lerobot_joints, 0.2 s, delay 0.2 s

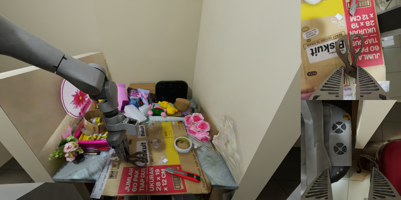R joints -165 1 8 -142 1 -42 7, -201 -270 -166, 34 0 -94, 0 -100 0, 119. L joints -46 38 147 -123 -60 34 -34, 139 155 71, -4 -9 -99, -99 17 2, 34. Base. Camera -249 22 567, 89 1 -46, -2 -100 -5
{"right_j1.pos": -164.6, "right_j2.pos": 0.9, "right_j3.pos": 7.9, "right_j4.pos": -142.4, "right_j5.pos": 0.9, "right_j6.pos": -42.0, "right_j7.pos": 7.5, "right_grip.pos": 99, "left_j1.pos": -45.5, "left_j2.pos": 37.5, "left_j3.pos": 147.4, "left_j4.pos": -122.6, "left_j5.pos": -59.9, "left_j6.pos": 33.8, "left_j7.pos": -34.0, "left_grip.pos": 28, "forward.pos": 0.0, "left.pos": 0.0, "turn_left.pos": 0.0}

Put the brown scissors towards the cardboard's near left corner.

{"right_j1.pos": -164.6, "right_j2.pos": 0.9, "right_j3.pos": 7.9, "right_j4.pos": -142.4, "right_j5.pos": 0.9, "right_j6.pos": -42.0, "right_j7.pos": 7.5, "right_grip.pos": 99, "left_j1.pos": -47.5, "left_j2.pos": 42.0, "left_j3.pos": 150.4, "left_j4.pos": -131.0, "left_j5.pos": -62.3, "left_j6.pos": 37.3, "left_j7.pos": -27.0, "left_grip.pos": 24, "forward.pos": -0.2, "left.pos": 0.0, "turn_left.pos": 0.0}
